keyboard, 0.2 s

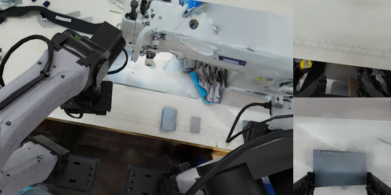R 361 671 114, 2 94 34, 99 2 -14, 58. L -56 643 160, -1 100 -9, 100 0 -3, 36. Camera 708, 11 95 28, 99 -12 0

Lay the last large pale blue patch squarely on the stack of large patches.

R> a1 f1 x3 L> a14 f1 w18 i1
